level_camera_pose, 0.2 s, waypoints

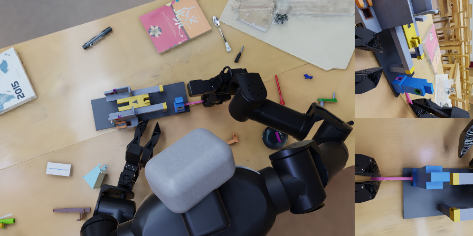R 96 1370 287, -30 95 -6, -20 0 98, 6. L -91 1360 201, 31 42 86, 94 0 -34, 28. Camera 1403, 0 99 16, 100 0 0
R524842322470595494480500598006 L477840300531542586594500466028

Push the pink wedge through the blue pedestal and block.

R523842322470595494480500598000 L477840300529542586594501467030
